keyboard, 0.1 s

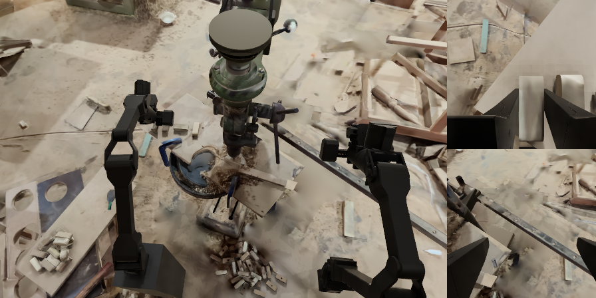R 376 704 430, 6 67 74, 100 0 -8, 86. L -282 948 693, 3 93 38, 100 0 -8, 19. Camera 979, 1 86 51, 100 -1 0

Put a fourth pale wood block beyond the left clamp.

L> f2 x19
